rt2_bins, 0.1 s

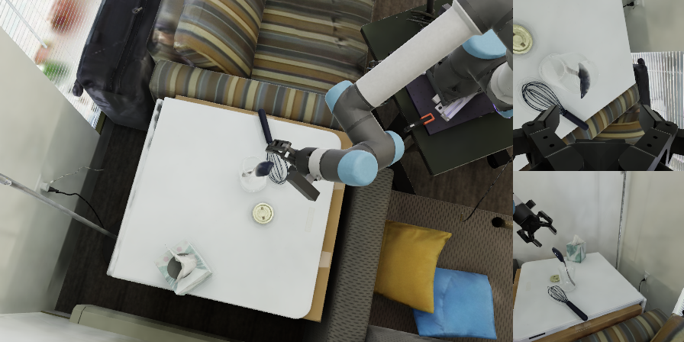R 645 108 287, 42 -48 -77, 46 -62 64, 85. Camera 833 425 1525, -9 -24 -97, -94 35 0

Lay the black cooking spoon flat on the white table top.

0 129 131 126 126 128 131 0
